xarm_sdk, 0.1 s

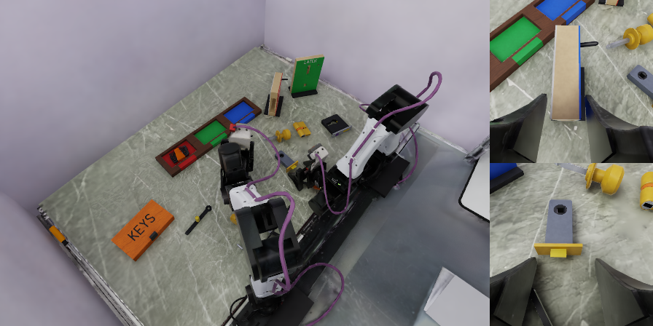R 190 -105 21, 96 -16 -23, -16 -99 3, 71. L 341 34 117, 56 -74 -37, -79 -61 0, 46. Camera -47 446 939, 36 -41 -84, -75 -67 0
right.set_servo_cartesian([190.0, -104.6, 21.3, 171.6, -76.4, -1.1])
right.set_gripper_position(667)
left.set_servo_cartesian([341.1, 34.3, 117.4, 179.6, -68.2, -52.2])
left.set_gripper_position(436)

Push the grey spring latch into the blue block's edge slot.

right.set_servo_cartesian([201.2, -101.0, 22.3, 180.4, -78.3, -9.5])
right.set_gripper_position(661)
left.set_servo_cartesian([348.2, 22.1, 119.5, 180.1, -70.1, -52.8])
left.set_gripper_position(434)
